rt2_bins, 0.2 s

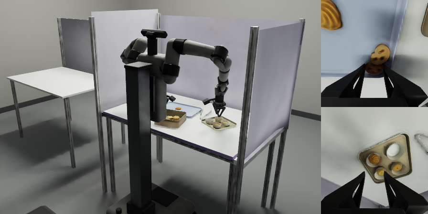R 364 -290 95, 0 0 -100, 73 69 0, 48. L 385 205 19, 0 0 -100, -99 -13 0, 44. Base. Camera -1317 -1143 819, 73 59 -34, 63 -78 0

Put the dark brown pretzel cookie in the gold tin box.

0 128 128 128 128 128 128 120 128 128 129 128 128 128 136 128 128 128
